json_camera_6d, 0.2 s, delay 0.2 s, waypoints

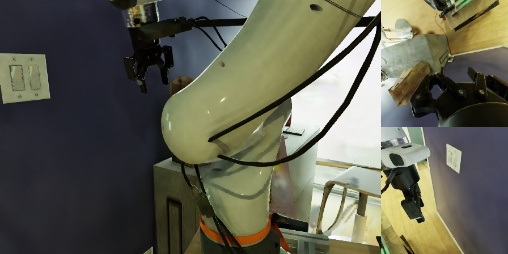R -100 -113 793, 13 87 47, -75 40 -53, 71. Camera 460, 0 -97 -23
{"arm": {"position": [-0.100, -0.113, 0.793], "rotation": [0.647, 0.283, -0.708, -0.751, 0.400, -0.526], "gripper": 0.071}}

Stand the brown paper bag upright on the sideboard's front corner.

{"arm": {"position": [-0.089, -0.142, 0.868], "rotation": [0.412, 0.535, -0.738, -0.891, 0.405, -0.204], "gripper": 0.063}}
